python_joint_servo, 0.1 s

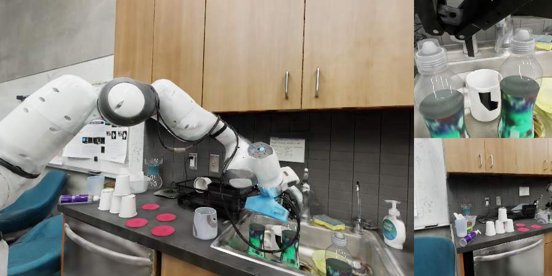R joints -43 38 5 -90 53 159 -68, 655 -509 223, 66 -14 -74, -26 -96 -6, 88. Camera -163 -563 499, 91 41 0, 41 -91 4
arm.servo_j([-0.749, 0.665, 0.089, -1.567, 0.917, 2.784, -1.195])
arm.gripper.move(0.088)

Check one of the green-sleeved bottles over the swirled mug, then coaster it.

arm.servo_j([-0.816, 0.702, 0.167, -1.554, 0.998, 2.846, -1.351])
arm.gripper.move(0.089)
